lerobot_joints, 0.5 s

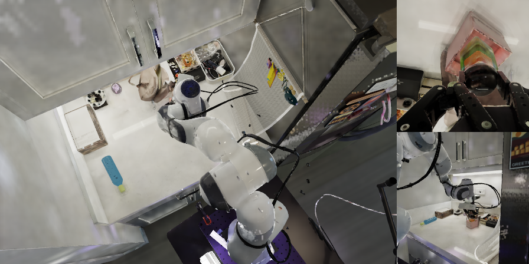R joints 12 16 -18 -124 20 160 -26, 650 -69 100, 37 1 -93, -5 100 0, 45. Camera 92 186 1379, 28 -19 -94, -56 -83 0
{"j1.pos": 11.6, "j2.pos": 16.3, "j3.pos": -17.5, "j4.pos": -123.6, "j5.pos": 19.9, "j6.pos": 159.5, "j7.pos": -26.1, "grip.pos": 51}

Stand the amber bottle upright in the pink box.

{"j1.pos": 11.4, "j2.pos": 15.8, "j3.pos": -17.1, "j4.pos": -124.9, "j5.pos": 20.4, "j6.pos": 160.9, "j7.pos": -26.8, "grip.pos": 83}
